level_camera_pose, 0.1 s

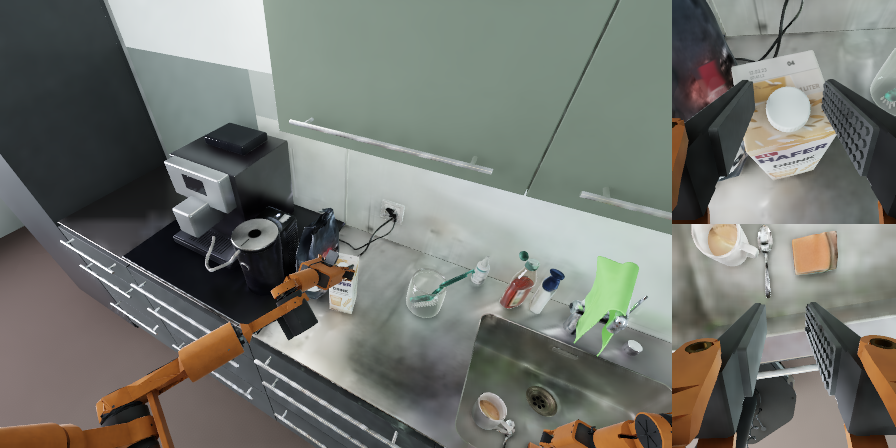R 460 816 182, 11 98 15, 79 1 -61, 27. L 16 699 614, 37 60 71, 87 5 -49, 46. Base. Camera 1098, 0 66 75, 100 0 0
R615704295511598515579501439027 L504675404537560571587505451046 B500500500

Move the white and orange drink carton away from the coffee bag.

R615704295511598515579500439028 L504675404537560571587505451049
